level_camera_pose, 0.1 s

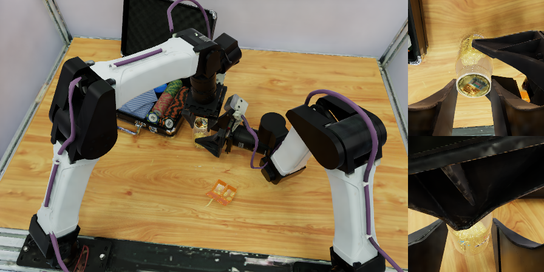R 2 663 447, -93 2 37, 38 3 93, 50. L -3 624 449, 4 98 19, 96 1 -27, 39. Camera 719, 0 84 55, 100 0 0
R501666362407502537538503593050 L499656362504598519596501473039

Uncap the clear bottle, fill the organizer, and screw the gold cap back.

R501666361407502537537503593074 L499656362504598519596501473056
